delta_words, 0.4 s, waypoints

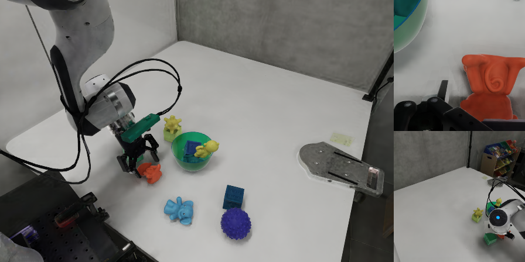R -161 690 551, 42 85 -31, -57 -3 -82, 88. Camera 718, 0 68 74, 100 -1 0

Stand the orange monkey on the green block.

R left 5 down 3 away 2 tipaway 2 cw 1
